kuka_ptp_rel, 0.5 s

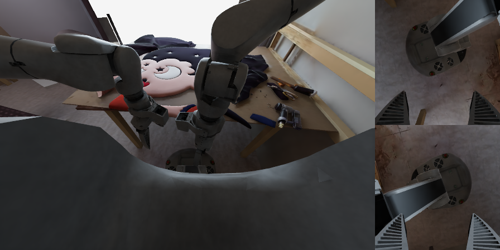R joints 30 -22 -118 -139 153 -42 -50, -34 -28 106, 1 1 -100, 94 -34 0, 119. L joints -10 72 109 -159 -3 67 -72, 43 185 106, 0 -1 -100, -94 34 0, 119. Base. Head 0 54. Camera -227 27 557, 60 0 -80, 0 -100 0

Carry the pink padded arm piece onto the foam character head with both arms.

L: GRIP(119.0)
SET_base({forward 22.7, left 9.2, turn_left 0.51})
